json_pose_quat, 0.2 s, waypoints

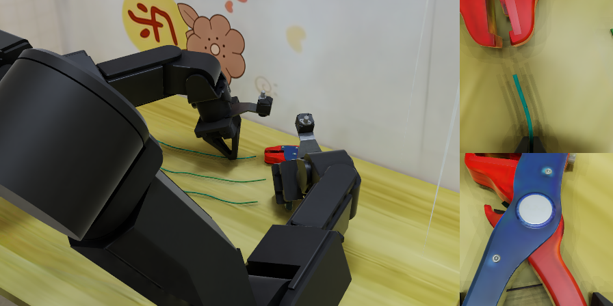R 560 -123 15, 49 52 -70, 73 -69 0, 72. L 563 27 19, 15 -27 -95, -90 -43 -2, 2. Camera -268 -568 736, 66 48 -57, 58 -81 0
{"right": {"position": [0.560, -0.123, 0.015], "rotation": [0.151, -0.847, -0.366, -0.355], "gripper": 0.072}, "left": {"position": [0.563, 0.027, 0.019], "rotation": [0.074, 0.835, -0.528, 0.137], "gripper": 0.002}}

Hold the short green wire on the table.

{"right": {"position": [0.562, -0.125, 0.016], "rotation": [0.149, -0.848, -0.366, -0.353]}, "left": {"position": [0.563, 0.026, 0.019], "rotation": [0.073, 0.834, -0.530, 0.135], "gripper": 0.000}}
